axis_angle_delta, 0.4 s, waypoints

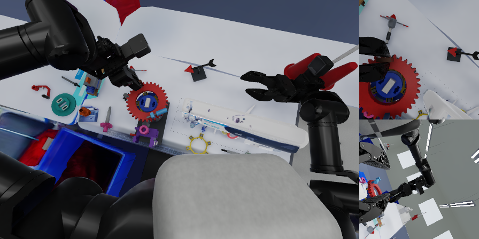R 418 -91 340, -23 94 25, 87 31 -38, 53. L 375 277 230, 17 -20 -96, -78 -62 -1, 10. Camera 149 58 863, 20 5 -98, 24 -97 0

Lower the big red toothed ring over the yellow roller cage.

right position: 0.0 0.0 0.0; rotation: 0.48 0.85 0.23 0.5; gripper: 5.3
left position: -0.2 0.0 -0.7; rotation: -0.14 0.95 -0.28 0.3; gripper: 0.0
